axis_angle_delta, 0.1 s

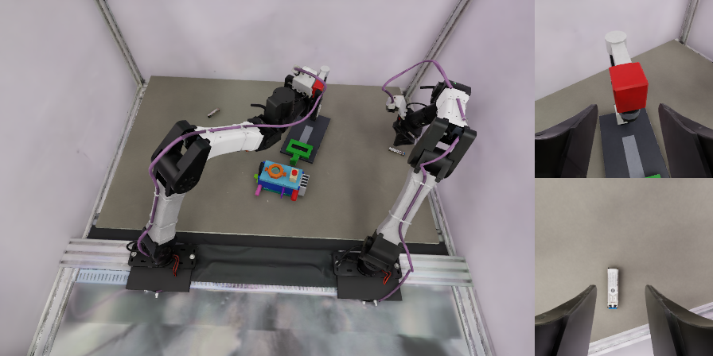R 448 -460 68, 21 46 -86, 92 -39 2, 49. L 466 -120 241, 84 -54 -1, -54 -84 -2, 64. Camera -192 -1 869, 49 1 -87, 4 -100 2

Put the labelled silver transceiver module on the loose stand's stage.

right position: -0.9 0.1 -0.5; rotation: 0.17 0.98 -0.06 2.3; gripper: 4.8
left gripper: 6.4
